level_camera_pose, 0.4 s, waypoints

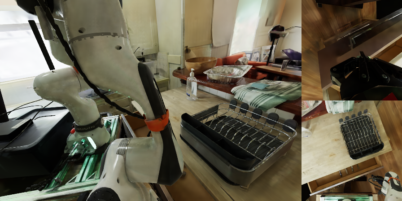R -50 524 268, 15 85 50, -13 -49 86, 1. Camera 497, -5 44 90, 99 11 0
R488631317515585550487451586001

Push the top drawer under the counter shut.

R489653313514583554492446584001
